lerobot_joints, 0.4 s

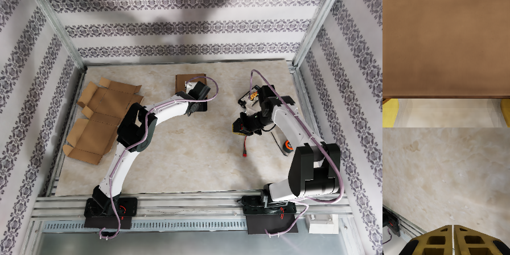R joints 4 83 60 -58 -36 8, 257 -183 138, 8 60 -80, 0 -80 -60, 0. L joints -38 138 106 -29 -24 -34, 473 -11 27, 61 3 -79, 1 -100 -3, 90. Camera -169 -28 936, 49 2 -87, -1 -100 -2
{"right_j1.pos": 3.7, "right_j2.pos": 83.0, "right_j3.pos": 59.9, "right_j4.pos": -58.1, "right_j5.pos": -36.2, "right_j6.pos": 8.4, "right_grip.pos": 0, "left_j1.pos": -37.8, "left_j2.pos": 137.7, "left_j3.pos": 106.1, "left_j4.pos": -29.2, "left_j5.pos": -24.3, "left_j6.pos": -34.4, "left_grip.pos": 96}

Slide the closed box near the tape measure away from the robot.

{"right_j1.pos": 3.7, "right_j2.pos": 83.0, "right_j3.pos": 59.9, "right_j4.pos": -58.1, "right_j5.pos": -36.2, "right_j6.pos": 8.4, "right_grip.pos": 0, "left_j1.pos": -35.5, "left_j2.pos": 143.4, "left_j3.pos": 113.3, "left_j4.pos": -30.1, "left_j5.pos": -21.6, "left_j6.pos": -32.0, "left_grip.pos": 97}
